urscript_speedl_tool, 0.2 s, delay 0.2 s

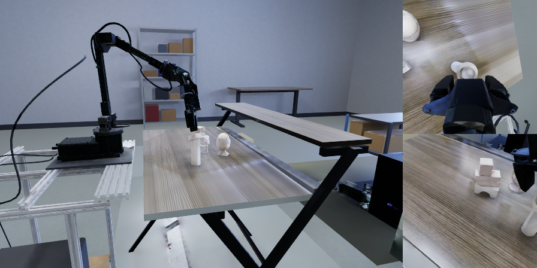R -29 157 756, 17 88 -44, -10 -43 -90, 56. Camera 283, 0 24 97, 100 0 0

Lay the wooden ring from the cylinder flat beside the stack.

speedl(in_tool([0.003, -0.002, 0.021, 0.00, -0.02, -0.02]), a=5)
rq_move(0)
